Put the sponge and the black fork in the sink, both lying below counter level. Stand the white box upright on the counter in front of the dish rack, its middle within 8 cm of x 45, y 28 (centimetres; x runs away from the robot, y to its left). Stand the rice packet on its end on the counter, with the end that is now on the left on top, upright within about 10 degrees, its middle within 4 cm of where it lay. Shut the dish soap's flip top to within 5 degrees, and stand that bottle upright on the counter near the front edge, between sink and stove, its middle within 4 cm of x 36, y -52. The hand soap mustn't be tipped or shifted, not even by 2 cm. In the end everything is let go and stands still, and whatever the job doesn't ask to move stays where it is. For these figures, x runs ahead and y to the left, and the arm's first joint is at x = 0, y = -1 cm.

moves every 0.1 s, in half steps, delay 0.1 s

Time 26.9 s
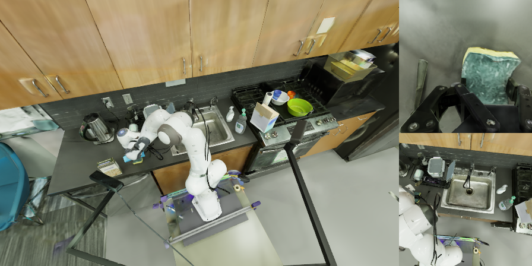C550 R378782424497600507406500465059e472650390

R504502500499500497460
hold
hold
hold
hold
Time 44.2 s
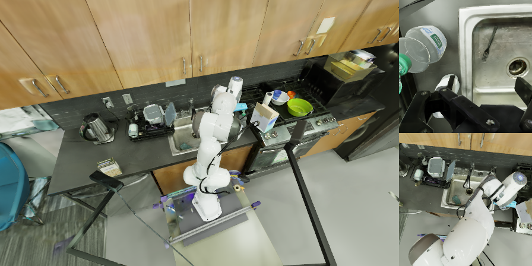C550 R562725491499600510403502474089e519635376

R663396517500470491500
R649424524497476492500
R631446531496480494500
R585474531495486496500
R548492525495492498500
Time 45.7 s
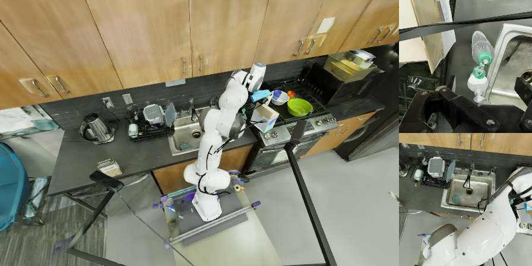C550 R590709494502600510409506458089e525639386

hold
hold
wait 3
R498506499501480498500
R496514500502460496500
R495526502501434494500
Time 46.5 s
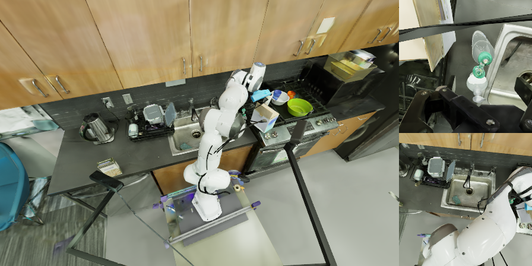C550 R590709494502600510413506451089e525639386

R493536501501418494500
R491542505501408492500
R492544508501404492500
R496546509504402491500
R498546510504400491500
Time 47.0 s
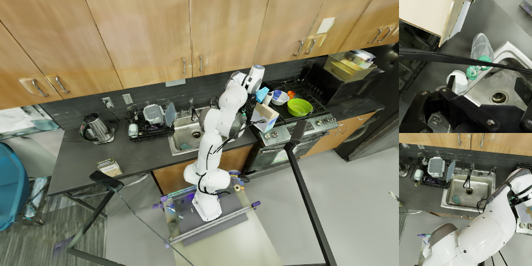C550 R588714494500600508453507412089e525640386

R500566511504412491500
R499586513505426493500
R499590513504452495500
R499588513505472498500
R500558511505488498500
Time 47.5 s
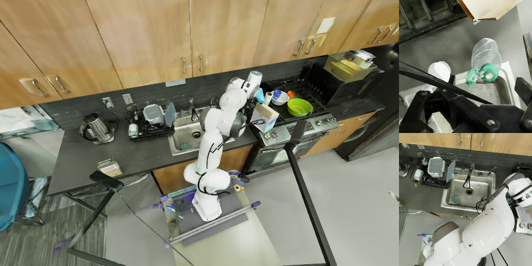C550 R588727495500600508494508400089e526641389

R499532506505494498500
R499512506507496499500
R498502504507498499500
R498502504506498501500
R497502503
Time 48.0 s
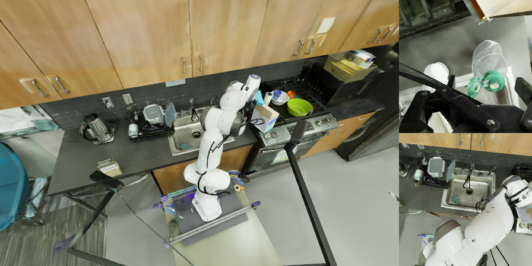C550 R588731496500600508496508400089e526642390

hold
R496500498
R495498496
R495496496
R497496497
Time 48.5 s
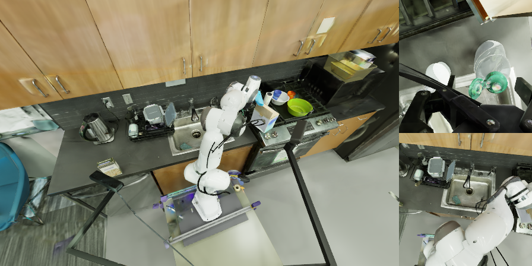C550 R588732496500599510497510401089e526641389

hold
hold
hold
hold
R502500496498500499484
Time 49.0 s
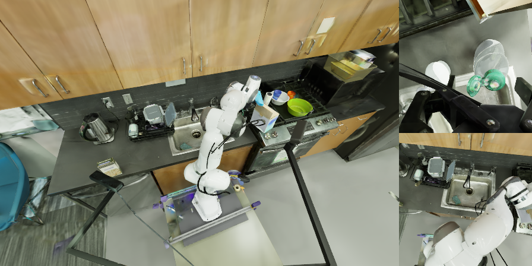C550 R588731496500599510497510401089e526641389

R501496494498500499484
R502492490498500499475
R501490487498500499484
R502490486498500499479
R500492485498500499484
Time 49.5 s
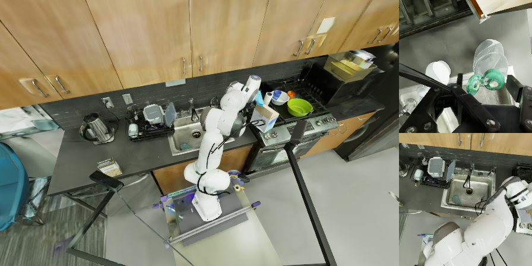C550 R588730496500599511497511401061e526641388

R502494486498500499484
R501496487498500499492
R502498490498500499493
R503498493
R502498495
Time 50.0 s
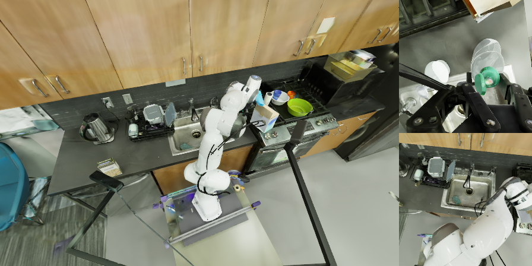C550 R587730495499599511496511401044e526640387

R502498495
R502498495
R502498495
R502500495
R504500495
R504500495
R503500497
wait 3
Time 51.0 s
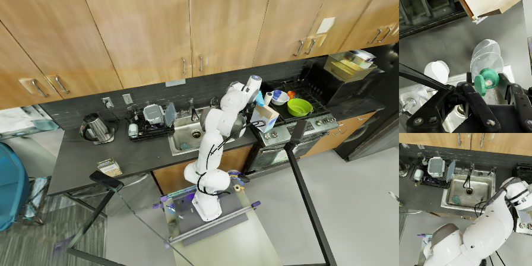C550 R588730494500599511496511401044e526640387

hold
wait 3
R497478501500500500505
R498458499500500500505
R499436502500500500505
R501424503
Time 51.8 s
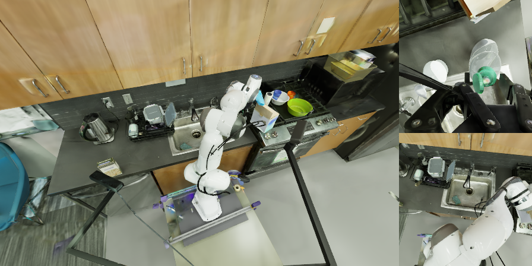C550 R587726493500599510497510401049e526639386

R501442492
R502468481
R502492470
R500506465
R498510471
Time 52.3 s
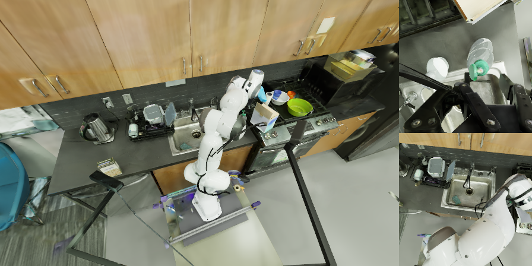C550 R588719490500600510497510401050e525638383

R495506481
R497504492
hold
hold
hold
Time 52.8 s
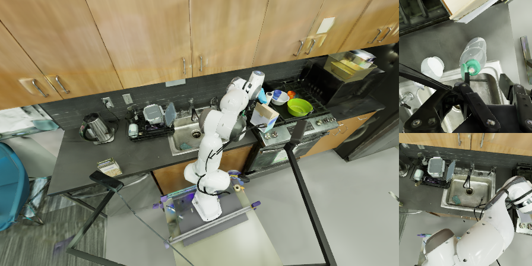C550 R587719488499600509497509400050e524637381

R500512500
R501520498
R500528496
R501532494
R501534494
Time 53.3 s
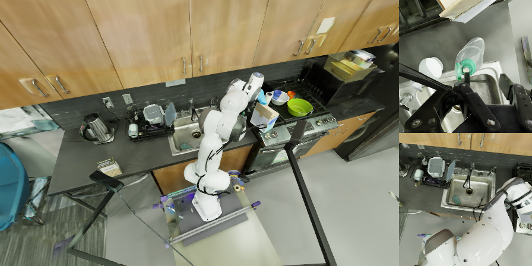C550 R587723487499600509497509400050e524637380

R501534494
R502532496
R503532499
R501526498
R501526498
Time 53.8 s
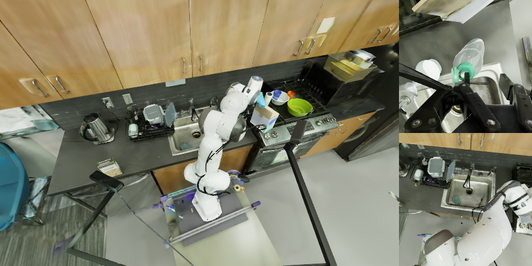C550 R587727486500599511496511401050e524637380

R499512497
R501498498
R500488500
R500480500
R501478513
R501480527
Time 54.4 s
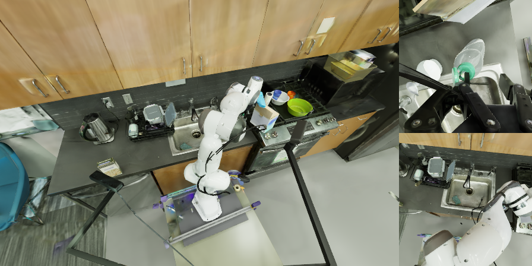C550 R587725486500599511496511401050e524636379

R501484527
R501492522
R503500519
R502502516
R502502516
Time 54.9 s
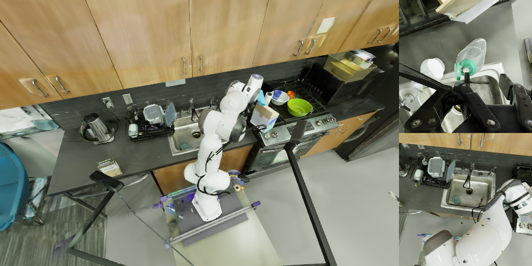C550 R587723488501599512497512401050e524637380

R502502516
R503502514
R503502512
R503500508
hold
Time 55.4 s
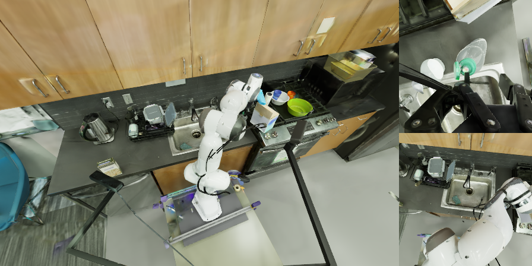C550 R588724490500600510498510401050e525638382

hold
hold
R497498497
R496500498
R495500498
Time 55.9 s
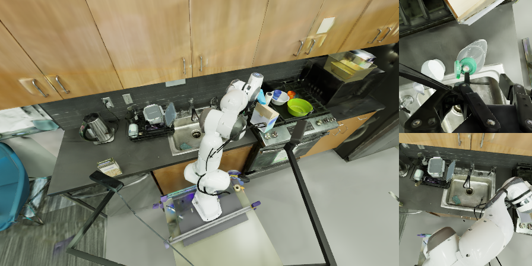C550 R588724490500600510497510401050e525638383

R495500498
R495500498
R497500497
R497500497
R497500497
R497498492
R497498488
R496496479
R496496474
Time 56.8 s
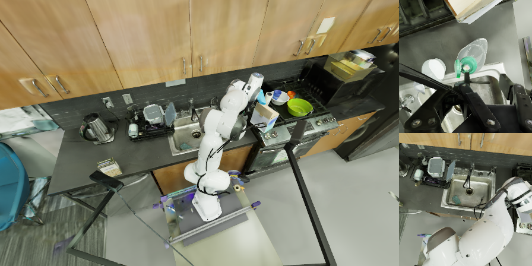C550 R588723489500599510496510401050e525638382

R498494471
R498492469
R499488471
R499486471
R500482476
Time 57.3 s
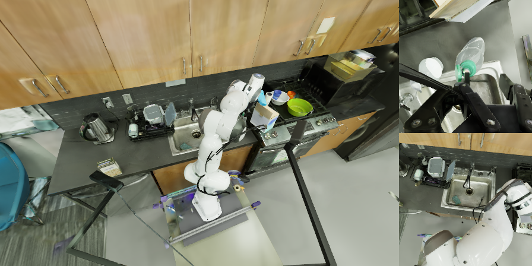C550 R587722486499599511495511401050e524636379

R500480480
R503478497494532499500
R506480511490566502500
R508482532486598503500
R511484549483616504500
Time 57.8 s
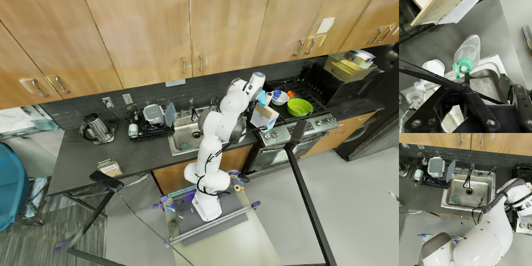C550 R586718485497600509470508405050e524636379

R516494564482624501500
R520502570483626499500
R523508562486608498500
R523508552486588496500
R523504536489554495500
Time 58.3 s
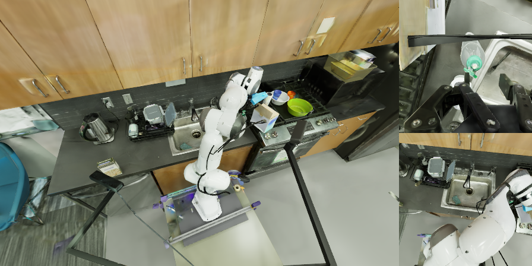C550 R585717493498600503414499449050e525640387

R520500524493530495500
R516498518495514496500
R514498513495506496500
R511500509497504497500
R510502511
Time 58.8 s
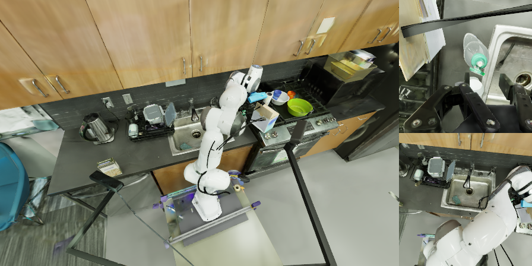C550 R587717495498600501408499461050e526642391

R509504510
R506502507
R503502503
hold
hold
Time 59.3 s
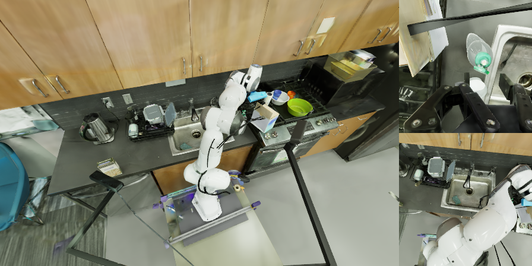C550 R588717497500600500408500461050e526643393

hold
hold
hold
R498502499500498500460
R500504500500498500460
R500508500500498500460
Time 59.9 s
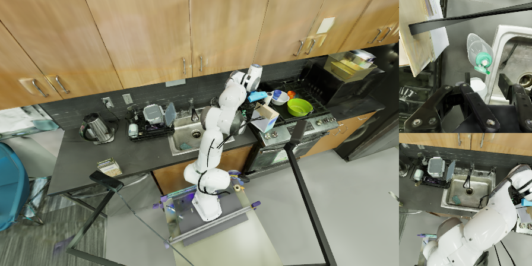C550 R588717496500600500408500462038e526643393

R500510500500498500462
R500514500500498500471
R500516500500498500481
R499516497500498500490
R500518496
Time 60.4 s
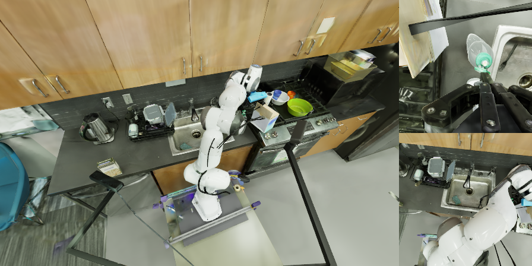C550 R588718496500600499408499462000e526644394

R500518491
R499518487
R501522483
R501522478
R500528476
